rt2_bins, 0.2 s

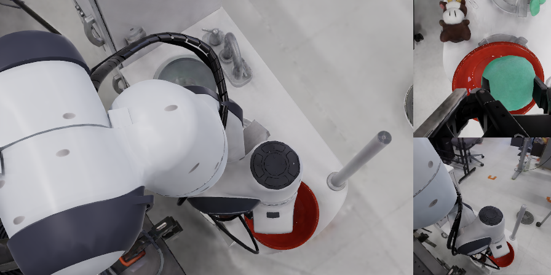R 566 -147 151, 9 -1 -100, 97 22 9, 50. Camera 373 -220 1232, 13 21 -97, 85 -53 0

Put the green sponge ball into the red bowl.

0 129 117 118 127 128 117 224
